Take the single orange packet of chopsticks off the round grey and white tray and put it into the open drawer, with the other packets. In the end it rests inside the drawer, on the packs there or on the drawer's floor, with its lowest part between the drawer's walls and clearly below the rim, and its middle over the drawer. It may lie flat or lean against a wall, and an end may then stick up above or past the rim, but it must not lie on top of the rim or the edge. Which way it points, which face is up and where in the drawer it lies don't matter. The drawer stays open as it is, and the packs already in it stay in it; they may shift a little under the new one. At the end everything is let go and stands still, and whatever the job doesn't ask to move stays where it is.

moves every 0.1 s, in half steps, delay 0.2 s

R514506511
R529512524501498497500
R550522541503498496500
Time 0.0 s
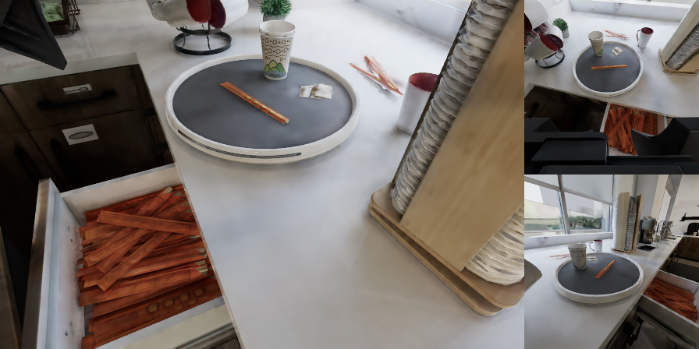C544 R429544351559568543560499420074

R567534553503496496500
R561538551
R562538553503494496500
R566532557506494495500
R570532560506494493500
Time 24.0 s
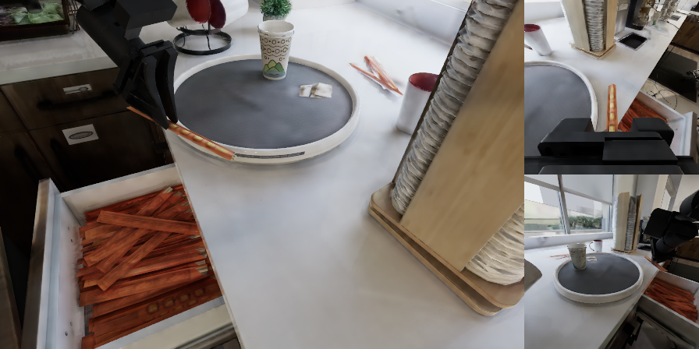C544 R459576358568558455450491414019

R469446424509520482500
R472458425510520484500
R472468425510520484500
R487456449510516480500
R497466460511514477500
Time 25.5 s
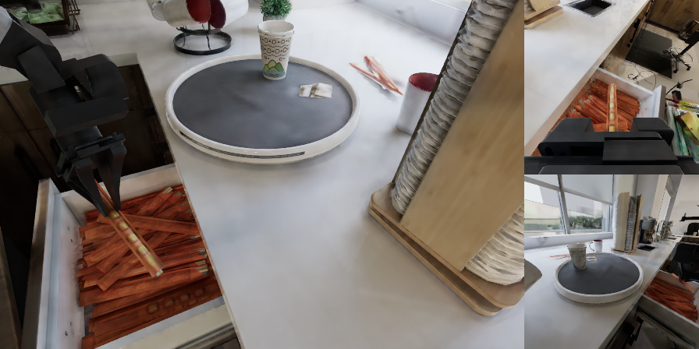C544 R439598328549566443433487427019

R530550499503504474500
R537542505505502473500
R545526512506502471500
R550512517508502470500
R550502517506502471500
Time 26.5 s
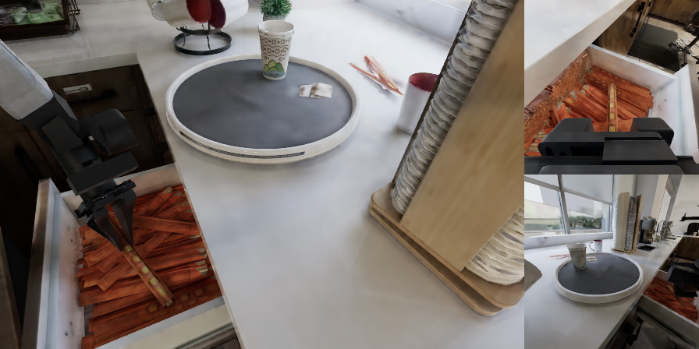C544 R438622327550566445432491427019

R538478506501502478500
R537478505499502478500
R538478506501502478500
R536474505499502478500
R536468505499502478500
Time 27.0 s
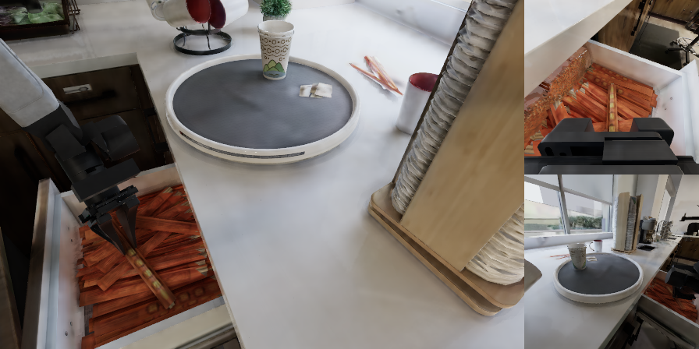C544 R438625327551566445432492427019

R536464505499502478500
R536464505499502478500
R536464505499502478500
R536464505499502478500
R533464504499502478500
R529466502498502481500
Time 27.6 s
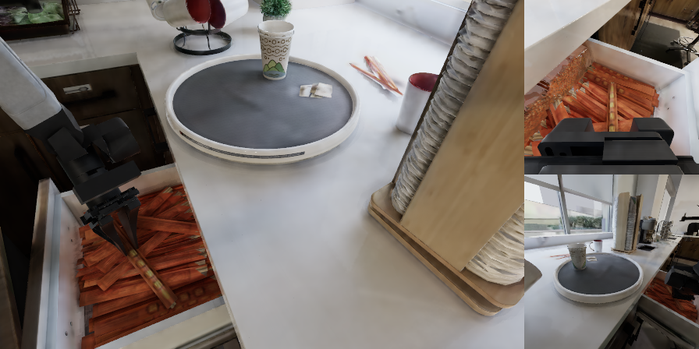C544 R439626327552566446432493427019

R523470502498502486500
R517474503499500489500
R511480506501500493500
R507488506
hold
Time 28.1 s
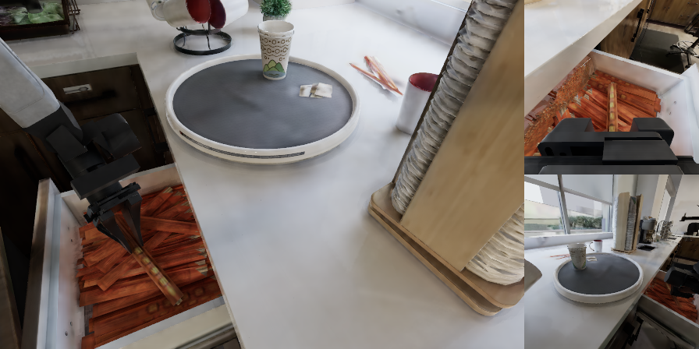C544 R442623327556561444431497428019

R498502501
R496504502
R498504501
hold
hold
R498502501
R498502501
hold
R498502501
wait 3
R498508501
R498514501
R498516501
R498522501
R498528501
R497530499
R495534498
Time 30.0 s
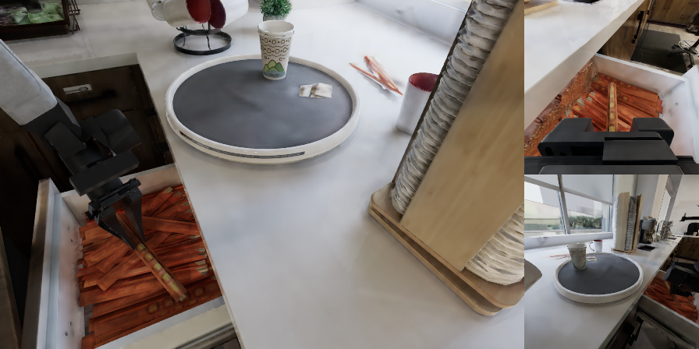C544 R443622327557561445431499428019

R495534498
R496532497
R496534497
R497534499
R496532497
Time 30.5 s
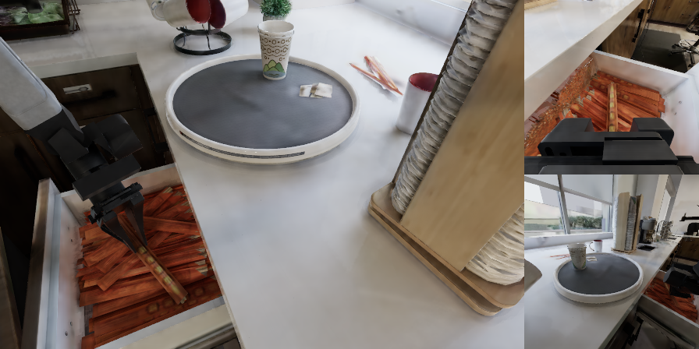C544 R443625327557561445431499428019

R496534497
R497534499
R497532499
R497532499
R497534499
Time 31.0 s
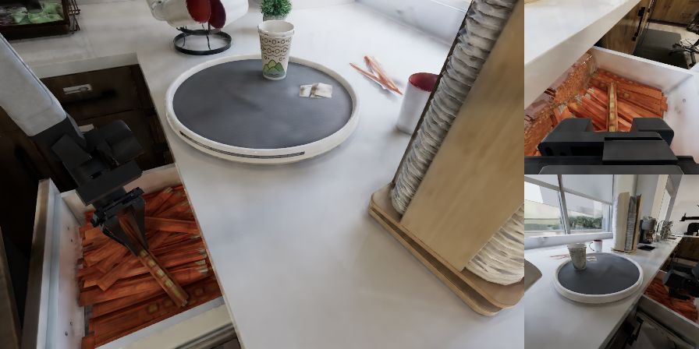C544 R443627327557561445431499428019

R500500500500500500500
R500500500
R498500501
hold
R498500501500500500521
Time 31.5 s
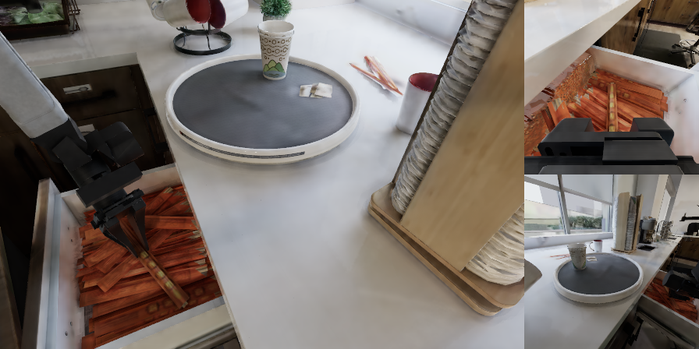C544 R443628327557560444431499428019

R498500501500500500521
R498500501501500502514
hold
hold
hold
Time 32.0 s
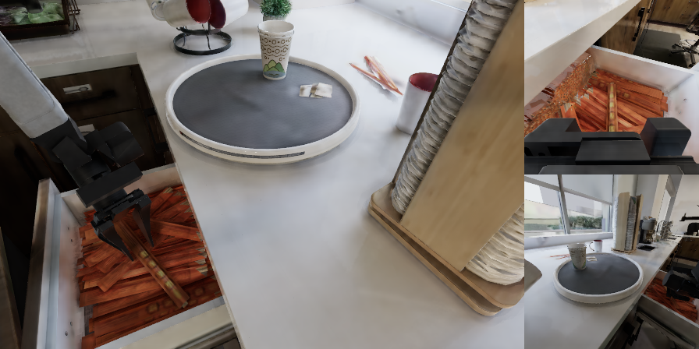C544 R443628327557560444431499428040

hold
R497488499
R499476498
R499446498
R499422498
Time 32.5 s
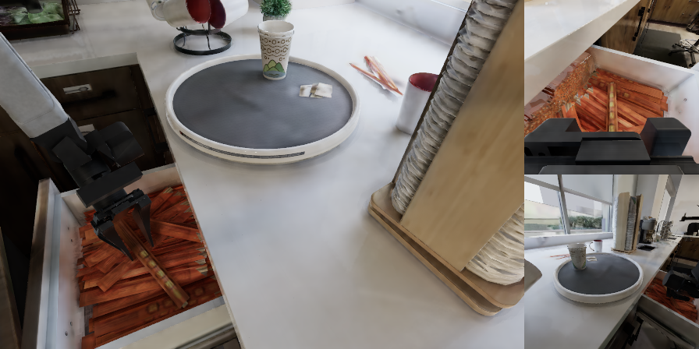C544 R443628327557561445431499428040

R497392495
R494376492
R492378488494500505500
R493386490494500505500
R490418487493500508500
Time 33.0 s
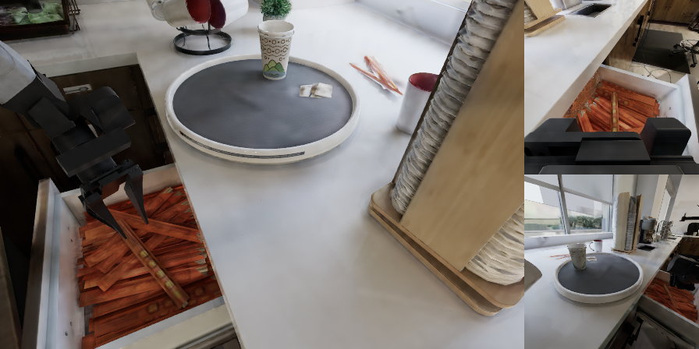C544 R444609329559561446431503428040

R486446484491500509500
R486476484489500510500
R490490487491500509500
R496494491494500505500
R501492497
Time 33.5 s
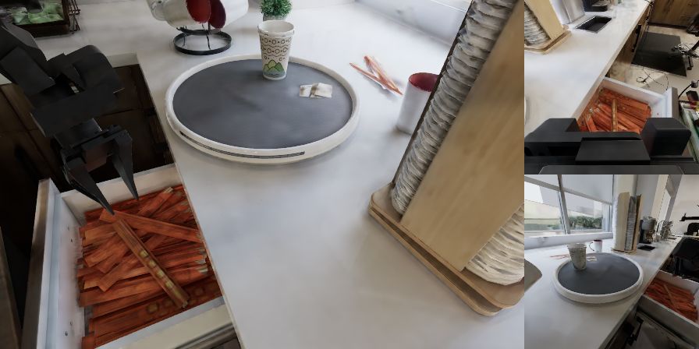C544 R444595328558561446431501428040

R504492500
R506492499
R507492501
R504496498
R503498496
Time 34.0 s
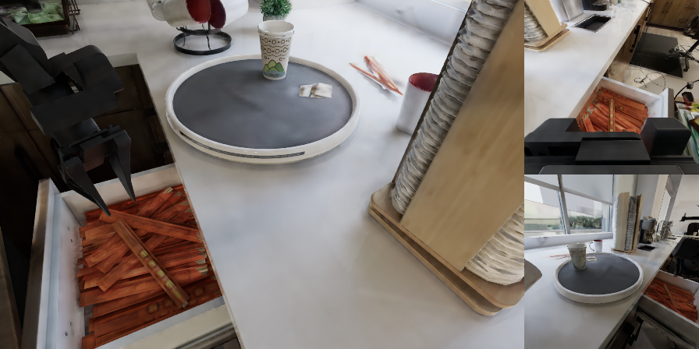C544 R443595328557561445431499428040

hold
hold
hold
hold
hold
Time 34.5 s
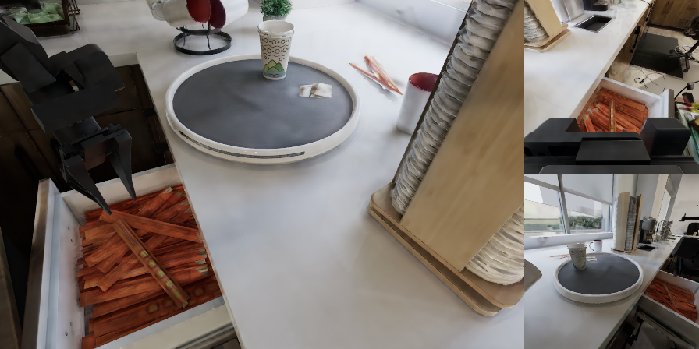C544 R443594328557561445431499427040

hold
hold
hold
hold
hold
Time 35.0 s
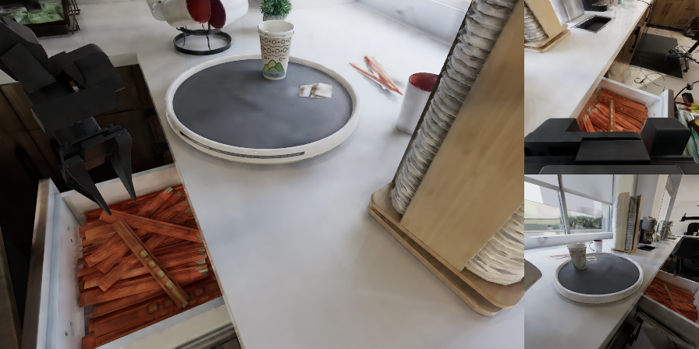C544 R443594327557561445431499428040

hold
hold
hold
hold
hold
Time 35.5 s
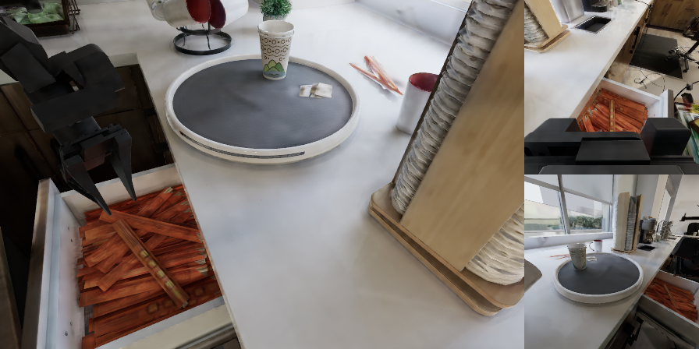C544 R443594327557561445431499428040

done
